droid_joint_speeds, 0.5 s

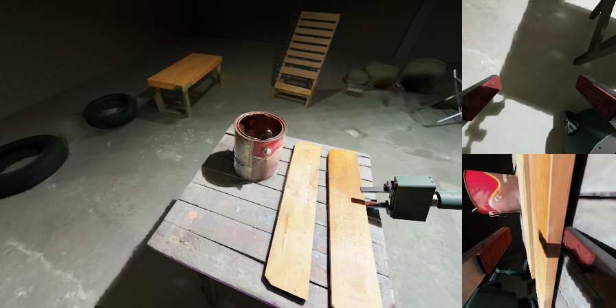R joints 17 75 31 43 -52 -110 138, 707 -421 43, 31 87 -37, -12 -35 -93, 58. L joints -84 -89 105 -104 19 46 -21, 467 410 -308, 44 1 -90, -2 -100 -2, 86. Base. Camera 347 -2 553, 74 -1 -67, 0 -100 0

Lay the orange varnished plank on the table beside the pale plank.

[0.02, -0.09, -0.04, -0.03, -0.02, -0.09, 0.00, 0.33, 0.00, 0.00, 0.00, 0.00, 0.00, 0.00, 0.00, 0.00, 0.000, 0.000, 0.000]
